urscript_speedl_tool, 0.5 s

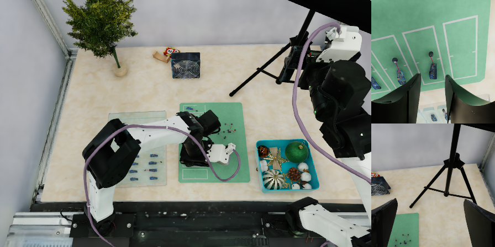R 282 535 469, 7 11 99, 100 4 -8, 86. L -3 930 371, 20 98 -8, -21 -3 -98, 34. Camera 959, -2 87 49, 100 2 0

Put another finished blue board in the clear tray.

speedl(in_tool([0.000, 0.000, 0.000, 0.00, 0.00, 0.00]), a=5) # right
rq_move(0) # right
speedl(in_tool([-0.002, 0.000, 0.005, -0.01, -0.01, 0.00]), a=5) # left
rq_move(155) # left
